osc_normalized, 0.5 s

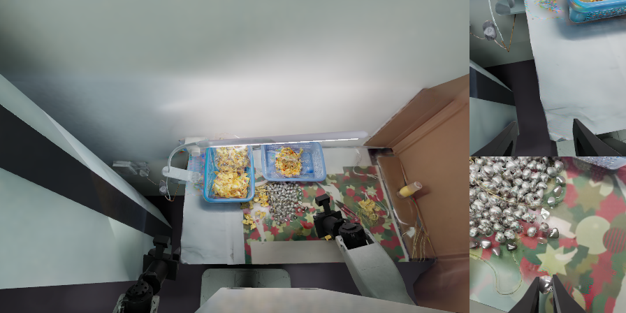R 353 -247 89, 47 17 -87, 34 -94 0, 12. L 230 275 152, 63 -11 -77, -16 -99 0, 49. Base. Head 0 63. Camera 160 61 979, 45 0 -89, 1 -100 0

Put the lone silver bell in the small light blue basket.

[-0.009, 0.001, 0.035, 0.009, -0.002, 0.000, 0.87, 0.000, 0.000, 0.000, 0.000, 0.000, 0.000, -0.10, 0.000, 0.000, 0.000, 0.000, 0.000]
